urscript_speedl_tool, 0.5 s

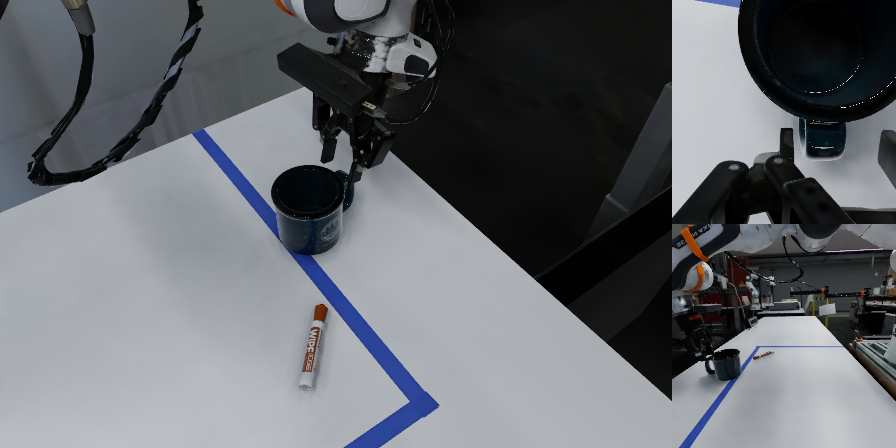R 7 583 617, -19 97 -16, -68 -1 74, 55. Camera 674, 0 76 66, 100 0 0

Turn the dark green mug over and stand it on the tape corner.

speedl(in_tool([-0.014, -0.001, 0.067, 0.00, 0.01, 0.00]), a=5)
rq_move(109)
